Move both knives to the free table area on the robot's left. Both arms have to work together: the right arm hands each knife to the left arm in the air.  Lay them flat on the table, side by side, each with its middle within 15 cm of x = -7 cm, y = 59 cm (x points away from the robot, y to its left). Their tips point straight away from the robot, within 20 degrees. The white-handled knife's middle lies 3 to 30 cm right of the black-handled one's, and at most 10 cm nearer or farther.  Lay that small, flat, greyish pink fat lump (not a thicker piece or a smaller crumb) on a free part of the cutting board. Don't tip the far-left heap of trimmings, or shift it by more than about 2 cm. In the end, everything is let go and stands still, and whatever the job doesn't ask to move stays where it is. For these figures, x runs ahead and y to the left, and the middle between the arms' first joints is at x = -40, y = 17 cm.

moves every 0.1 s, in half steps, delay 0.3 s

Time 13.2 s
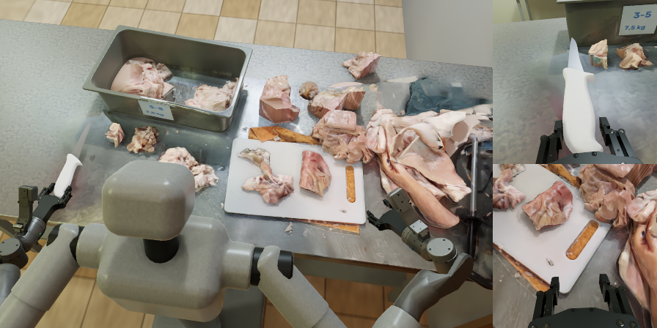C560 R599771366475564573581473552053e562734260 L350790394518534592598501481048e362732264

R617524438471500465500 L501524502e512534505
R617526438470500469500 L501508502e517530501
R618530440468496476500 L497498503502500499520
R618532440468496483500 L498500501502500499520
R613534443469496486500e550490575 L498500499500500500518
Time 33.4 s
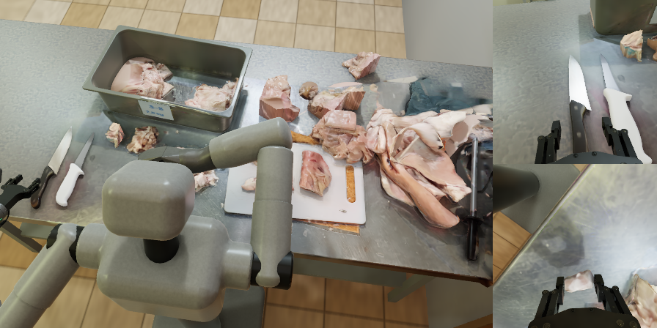C560 R440795377499600501440499580039e516698379 L327780400517542589598500481054e356742271

R550472512
R585472525
R609480528
R626492529
R626496529
R625498527e605496446
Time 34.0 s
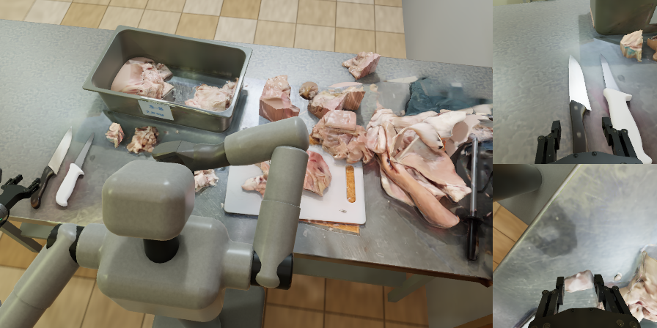C560 R455791380499600500439499579039e528694375 L327780400517542589598500481054e356742271

R625498527e599500439
R604518521
R585536518
R546544507
R518546499
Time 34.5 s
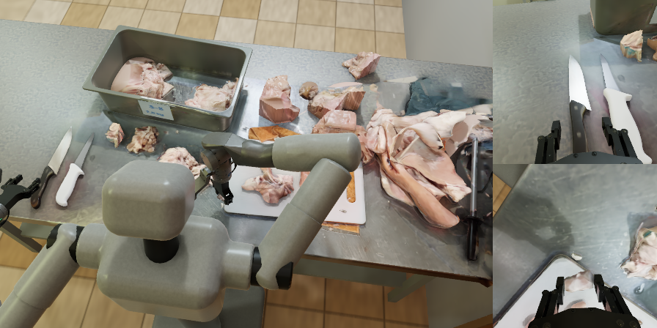C560 R484791387499600501439498579039e551692364 L327780400517542589598500481054e356742271

R505528496
R503512497
R500502500499500498514
R500502500499500498514
R502502499500500500512
